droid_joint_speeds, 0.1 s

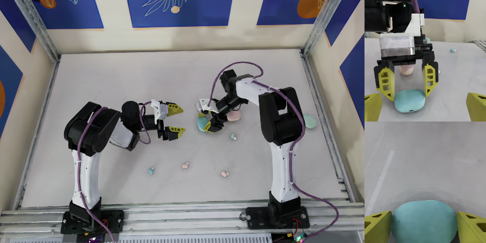R joints 16 126 88 -51 -44 -86, 360 -81 30, -18 68 -71, 97 24 -2, 59. L joints -23 122 43 76 63 1, 327 4 105, 7 -100 -3, -100 -7 4, 76. Camera -179 -1 959, 51 0 -86, -2 -100 -2

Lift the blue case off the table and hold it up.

[0.00, -0.07, 0.08, -0.15, 0.00, 0.00, 0.41, 0.00, 0.00, 0.00, 0.00, 0.00, 0.00, 0.19]
